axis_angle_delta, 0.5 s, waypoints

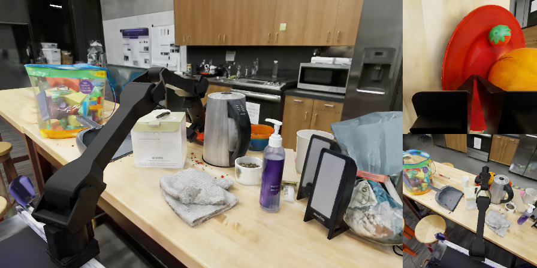R 623 133 39, 56 11 -82, 83 -17 54, 3. Camera -163 -399 362, 78 54 -33, 57 -82 -1

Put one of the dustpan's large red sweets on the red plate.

position: 0.0 0.0 -0.6; rotation: 0.03 1.00 -0.02 0.6; gripper: 1.8
